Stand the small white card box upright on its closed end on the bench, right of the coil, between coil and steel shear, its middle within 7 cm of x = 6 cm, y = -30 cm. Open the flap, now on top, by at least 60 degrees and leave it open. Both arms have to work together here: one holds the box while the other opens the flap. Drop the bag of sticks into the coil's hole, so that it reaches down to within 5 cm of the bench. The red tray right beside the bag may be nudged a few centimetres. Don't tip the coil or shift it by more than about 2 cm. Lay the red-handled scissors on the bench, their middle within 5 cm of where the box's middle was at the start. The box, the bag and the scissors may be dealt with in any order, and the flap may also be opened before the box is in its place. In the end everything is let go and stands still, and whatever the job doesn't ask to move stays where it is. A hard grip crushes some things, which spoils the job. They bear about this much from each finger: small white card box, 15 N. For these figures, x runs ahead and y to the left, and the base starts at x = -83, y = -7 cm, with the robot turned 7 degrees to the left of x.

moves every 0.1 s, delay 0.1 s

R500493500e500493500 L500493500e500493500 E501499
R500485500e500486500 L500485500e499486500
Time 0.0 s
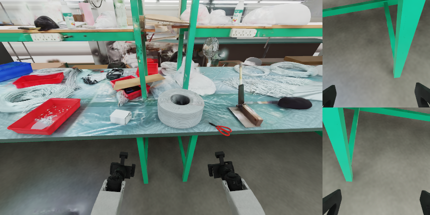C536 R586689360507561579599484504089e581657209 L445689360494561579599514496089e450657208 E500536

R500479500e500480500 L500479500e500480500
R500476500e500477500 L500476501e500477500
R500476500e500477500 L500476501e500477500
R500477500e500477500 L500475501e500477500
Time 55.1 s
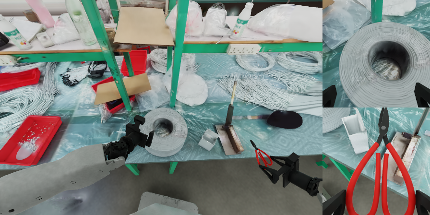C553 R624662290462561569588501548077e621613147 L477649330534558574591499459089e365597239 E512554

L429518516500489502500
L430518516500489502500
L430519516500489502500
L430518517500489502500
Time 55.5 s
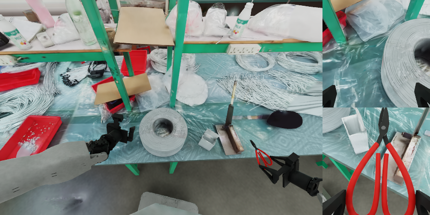C553 R624662290462561569588501548077e621613147 L451655337521558579597499475089e356578241 E512554

L432520521500488502500e494466514
L434523524500487502500e498483509
L440524533501485501500
L446525539502483500500
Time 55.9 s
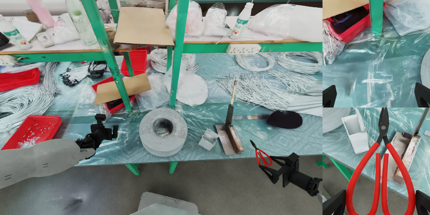C553 R624662290462561569588501548077e621613147 L424665345506559580600502492089e354569244 E512554

L455534540501480499500
L461541540500478499500
L465545543501478499500e537577497
L464549550501478499500e545579506
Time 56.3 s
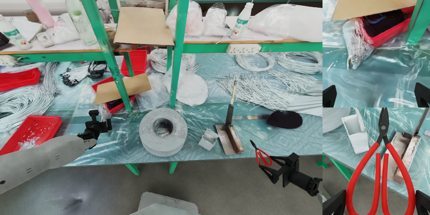C553 R624662290462561569588501548077e621613147 L408676358488558580599501514089e360586241 E512554

L468551552501483499500e547571515
L475551553501488499500e548564522
L484545546500492499500e543550523
L491536539500496499500e536538523
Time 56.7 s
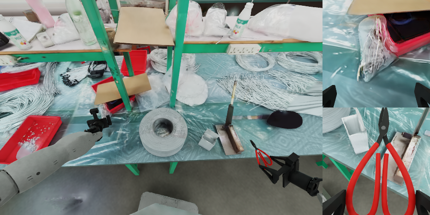C553 R624662290462561569588501548077e621613147 L398692371475558578596502529089e371605243 E512554

L497519525e522521515
L499502512
L501496503
L498497501
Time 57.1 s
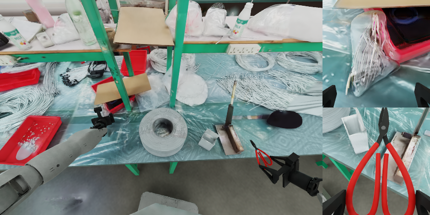C553 R624662290462561569588501548077e621613147 L398699379474558577595500532089e379614247 E512554

L498498501
L498498501
L498498501
L499498500
L499498500
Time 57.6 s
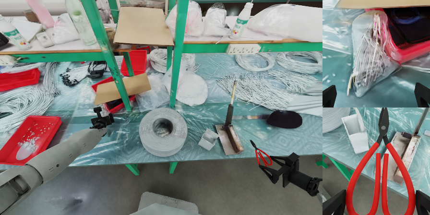C553 R624662290462561569588501548077e621613147 L397699379474558577595501532089e379614248 E512554

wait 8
L495506508500499500500
L491513517
L488516523501498499500
L495516524
L496517521500498499500
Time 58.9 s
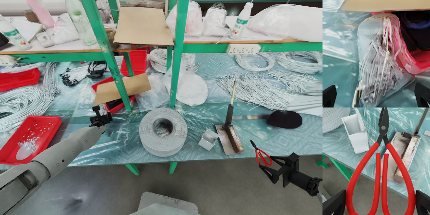C553 R624662290462561569588501548077e621613147 L392704385473558577595501533089e383617252 E512554

L496516519
L497514518
L497513517
L497511515
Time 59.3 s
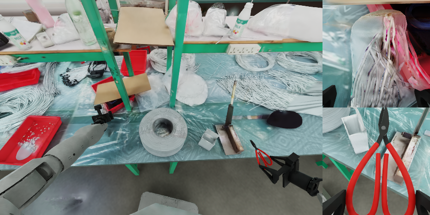C553 R624662290462561569588501548077e621613147 L390711392472558577594501534089e391622258 E512554

L498509513
L500504508501500500495
L501500504501500500495
L502498501501500500492
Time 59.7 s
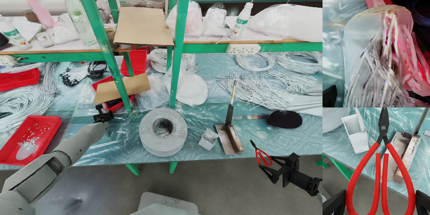C553 R624662290462561569588501548077e621613147 L389715395473558576594501533086e396624262 E512554

L501498501500500500492
L501498501500500500492
L501498501500500500492
L500498500501500500492
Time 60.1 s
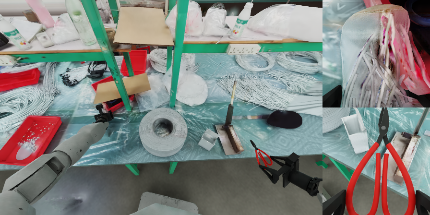C553 R624662290462561569588501548077e621613147 L389715395473558577594500533074e396624262 E512554

L500498500500500500492
L500498501500500500492
L500498500500500500492
L500498500500500500495
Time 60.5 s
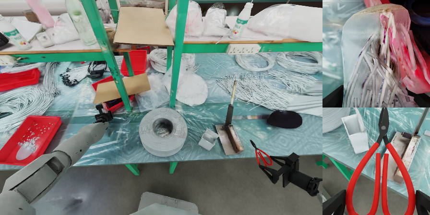C553 R624662290462561569588501548077e621613147 L389715395473558577594500533068e396624262 E512554

L500499500500500500495
L500499500500500500506
hold
L500498500
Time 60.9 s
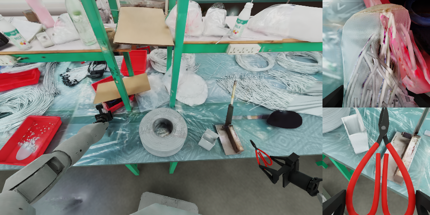C553 R624662290462561569588501548077e621613147 L389715395473558577594500533068e396624262 E512554

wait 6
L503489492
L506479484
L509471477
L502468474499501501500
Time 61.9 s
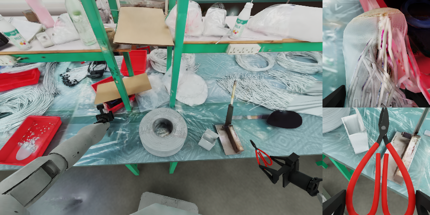C553 R624662290462561569588501548077e621613147 L393710392473558577594500533066e392622258 E512554

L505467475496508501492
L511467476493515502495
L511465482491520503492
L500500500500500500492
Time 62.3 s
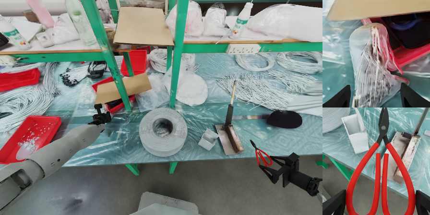C553 R624662290462561569588501548077e621613147 L397698383482562576598503520056e379613251 E512554

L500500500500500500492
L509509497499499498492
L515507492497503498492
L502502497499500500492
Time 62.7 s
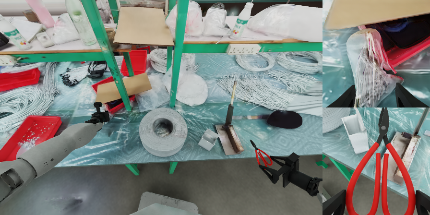C553 R624662290462561569588501548077e621613147 L399696383485563577599503516043e375609251 E512554

L499500499500500500492
L500499499500500499492
L499499499500500500492
L499499499500500500492
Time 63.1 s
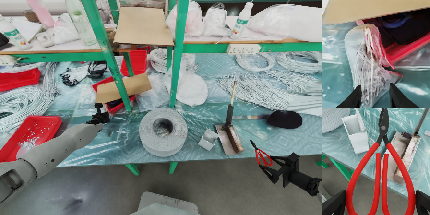C553 R624662290462561569588501548077e621613147 L399697383485563576599504516030e376609251 E512554

L500499500500500500492
L500499499500500500492
L500499500500500500492
L500499500500500500492
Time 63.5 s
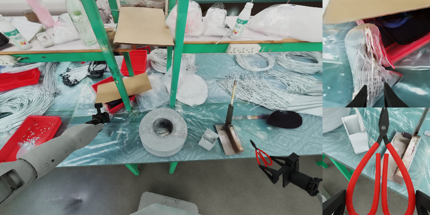C553 R624662290462561569588501548077e621613147 L399697383485563576599504516018e376609251 E512554

L500498500500500500493
L500498500500500500495
L500499500500500500495
L500498500500500500495
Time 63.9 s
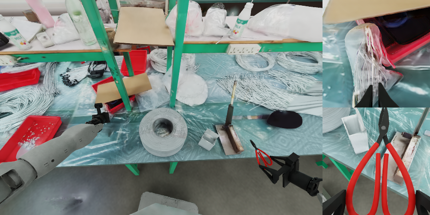C553 R624662290462561569588501548077e621613147 L399697383485563576599504516004e376609251 E512554

hold
hold
hold
L500501499500498500540
L500503497501497499540
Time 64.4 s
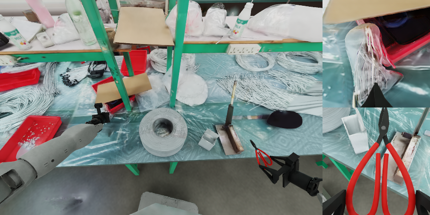C553 R624662290462561569588501548077e621613147 L398697383485563576599504516005e376609251 E512554

L502504496502496499540
L503505495502495499540
L504507494502495499540
L504506495502495498532
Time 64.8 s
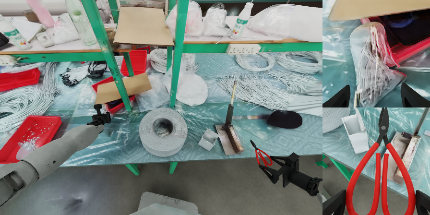C553 R624662290462561569588501548077e621613147 L398698381481561577598503522066e377611250 E512554

L502505496502495499516
L501504496502495499505
L502504496502495499500
L503505496502496499500
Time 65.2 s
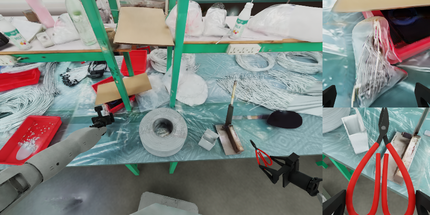C553 R624662290462561569588501548077e621613147 L398700380476559577596501528089e379614249 E512554

L503504497
L501502498
hold
L500498501
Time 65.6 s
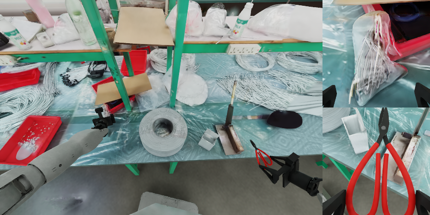C553 R624662290462561569588501548077e621613147 L399701379475559577595500531089e380615248 E512554

L500498501
hold
L500498501
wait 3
L498506505
L496514511
L495518516500499500500
L499517517
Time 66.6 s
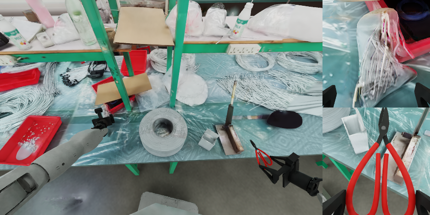C553 R624662290462561569588501548077e621613147 L396705381473559577595501532089e383617249 E512554

L500514516
L499511515
L497510514
L497509514
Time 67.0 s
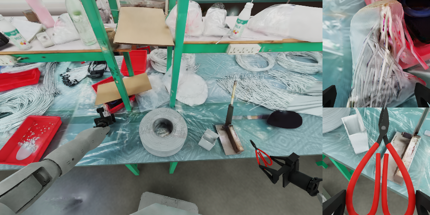C553 R624662290462561569588501548077e621613147 L395712386473559576595501533089e389622254 E512554

L499508511
L500506509
L501506508
L500505508
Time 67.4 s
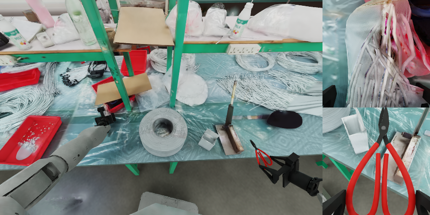C553 R624662290462561569588501548077e621613147 L393716390473559576594501533089e394624258 E512554

L501502505500500500495
L502499503500500499495
L501499501500500500492
L501499501500501500492
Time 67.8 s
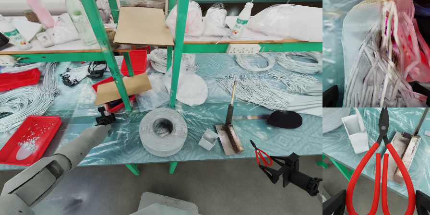C553 R624662290462561569588501548077e621613147 L393717392473559576594501533083e396625260 E512554

L501498501500501500492
L501498501500500500492
L501498500500500500492
L501498500500500500492
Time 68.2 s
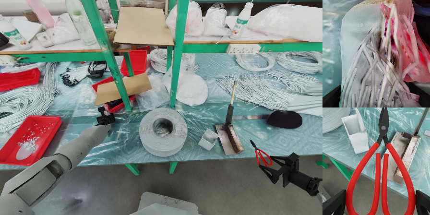C553 R624662290462561569588501548077e621613147 L393717392473559576594500533071e396625260 E512554

L500499500500500500492
L500499500500500500495
L500498500500500500495
L501498500500500500506
